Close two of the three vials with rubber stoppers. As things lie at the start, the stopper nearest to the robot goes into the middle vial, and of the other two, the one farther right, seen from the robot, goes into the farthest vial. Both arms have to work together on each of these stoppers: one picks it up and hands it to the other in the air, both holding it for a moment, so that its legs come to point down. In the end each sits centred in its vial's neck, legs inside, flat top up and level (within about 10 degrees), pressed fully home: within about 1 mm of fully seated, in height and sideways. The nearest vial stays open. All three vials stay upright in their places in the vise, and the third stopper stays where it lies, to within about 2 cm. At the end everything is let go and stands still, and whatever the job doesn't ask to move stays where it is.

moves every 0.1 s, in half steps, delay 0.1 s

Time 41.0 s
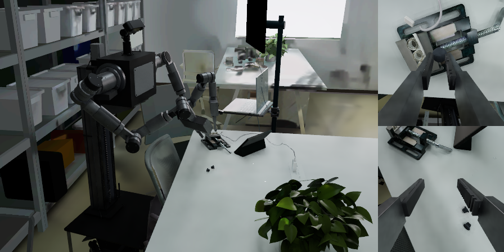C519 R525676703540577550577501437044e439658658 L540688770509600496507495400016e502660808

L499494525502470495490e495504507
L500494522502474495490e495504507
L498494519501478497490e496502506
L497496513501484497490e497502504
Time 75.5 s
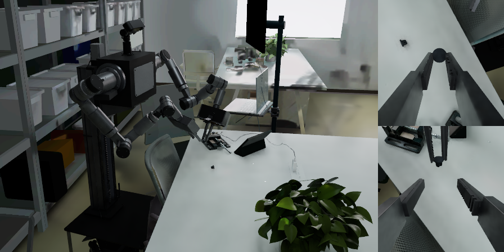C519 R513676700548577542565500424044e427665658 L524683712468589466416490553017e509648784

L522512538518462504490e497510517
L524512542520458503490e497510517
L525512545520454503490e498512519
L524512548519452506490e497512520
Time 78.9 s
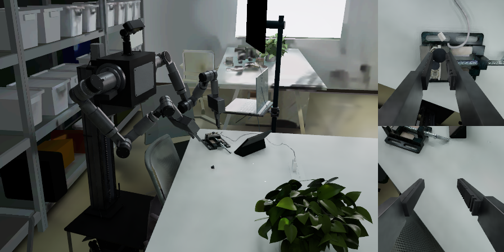C519 R513676700548577542565500424044e427665658 L546687778511599501534497406017e503659810

L500510500
L498508501
L499508503
L501506502
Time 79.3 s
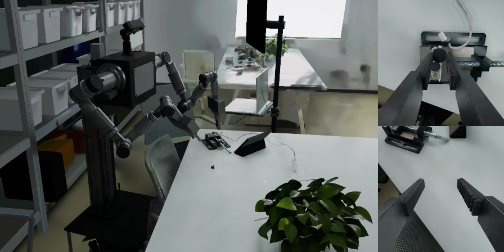C519 R513676700548577542565500424044e427665658 L545689778511599501534497406017e502660811

L501506502
L500506500e501498515
L498504501e502498517
L499504503
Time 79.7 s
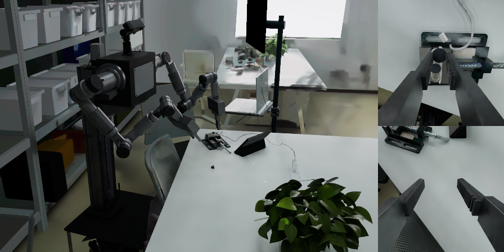C519 R513676700548577542565500424044e427665658 L546690779511599501534497406017e502660813

L498504501
L498504501
L498504501
L498506501
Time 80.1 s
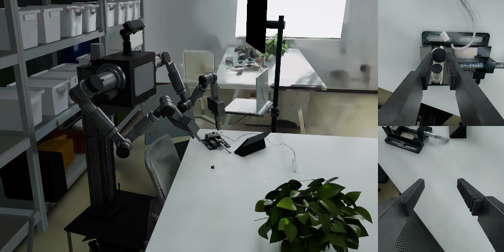C519 R513676700548577542565500424044e427665658 L545691779511599501534497406017e502660814

L498506501
L498504501
L498504501
L498504501
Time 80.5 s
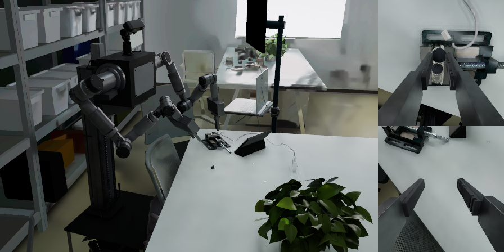C519 R513676700548577542565500424044e427665658 L545692779511599501534497406017e501661814

hold
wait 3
L499502498
L497504499
L496504502
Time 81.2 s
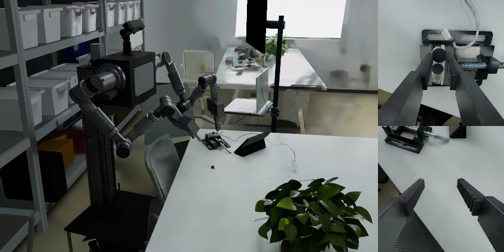C519 R513676700548577542565500424044e427665658 L544692779511599501534497406017e501661815

L496504502
L497504499
L497504499
L496504502
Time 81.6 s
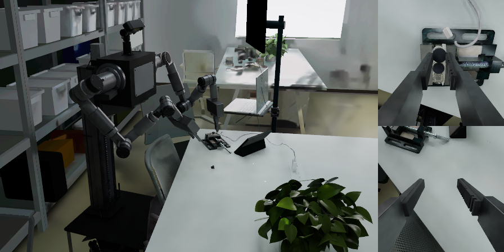C519 R513676700548577542565500424044e427665658 L544693779511599501534497406017e500662815

hold
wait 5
L499502498
L500504500
L500506500
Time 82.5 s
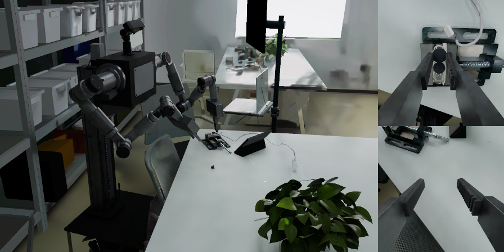C519 R513676700548577542565500424044e427665658 L543694779511599501534497406017e499662815

L500506500
L498506501
hold
L500504500
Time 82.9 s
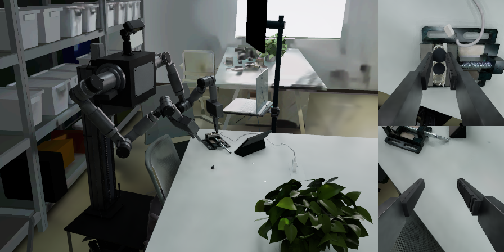C519 R513676700548577542565500424044e427665658 L543695779511599501534497406017e499662816

L500504500
L500504500
L500506500
L499504498
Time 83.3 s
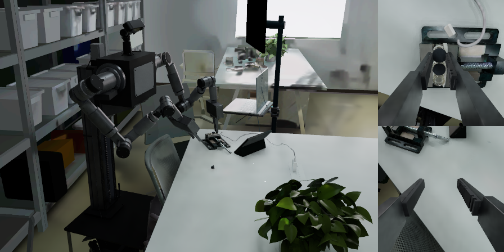C519 R513676700548577542565500424044e427665658 L543695779511599500534497406017e498663816

L500504500
L500504500
L500504500
L500506500
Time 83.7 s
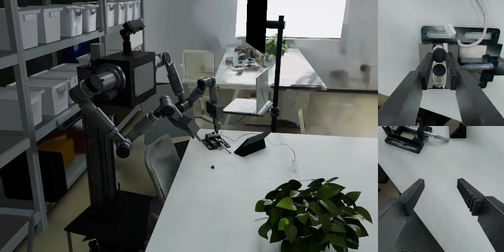C519 R513676700548577542565500424044e427665658 L543696779511599501534497406017e498663816

L500504500
hold
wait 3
L500500500500500500514
L500500500500500500509
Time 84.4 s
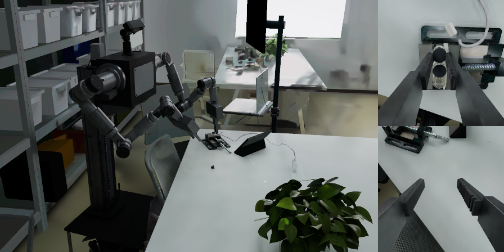C519 R513676700548577542565500424044e427665658 L543697779511599501534497406020e498663816

L499500498500500500505
hold
hold
hold
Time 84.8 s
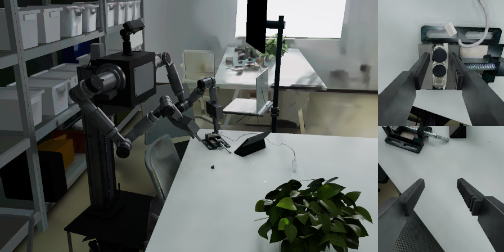C519 R513676700548577542565500424044e427665658 L543697779511599501534497406026e498663816

hold
L500488500
L500476500
L502472499
L502472499
L500482500
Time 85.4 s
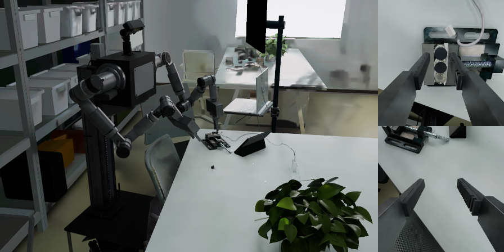C519 R513676700548577542565500424044e427665658 L543692780511599501534498406026e500662815

L500482500
L500474500
L502470499
L502472499
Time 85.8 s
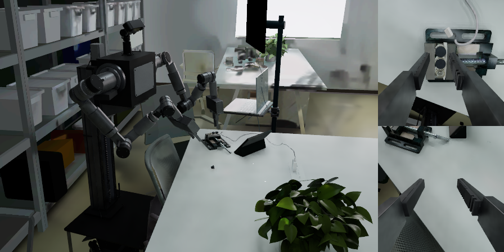C519 R513676700548577542565500424044e427665658 L543687780511599501534498406026e503660813

L499482498e517488507
L499492498e511492512
hold
hold
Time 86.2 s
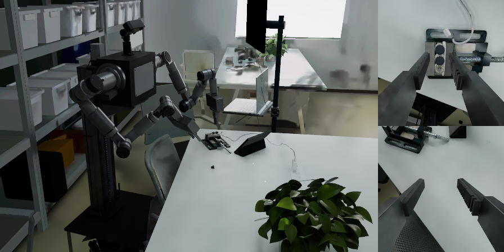C519 R513676700548577542565500424044e427665658 L543685779510599501534497406026e505658813

hold
hold
hold
hold
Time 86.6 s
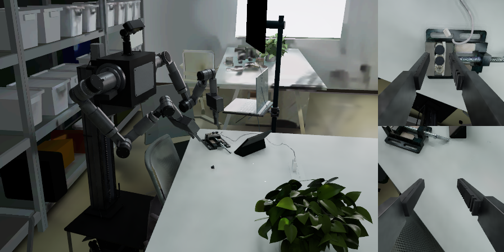C519 R513676700548577542565500424044e427665658 L543685779510599501534497406026e505658813

hold
hold
hold
hold
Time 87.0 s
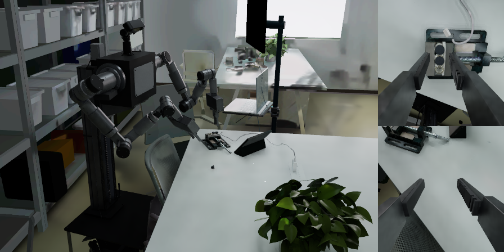C519 R513676700548577542565500424044e427665658 L543685779510599501534497406026e505658813

hold
hold
hold
hold
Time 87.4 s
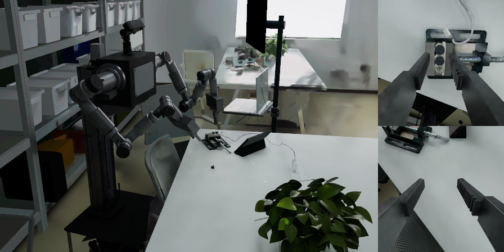C519 R513676700548577542565500424044e427665658 L543685779510599501534497406026e505658813

done
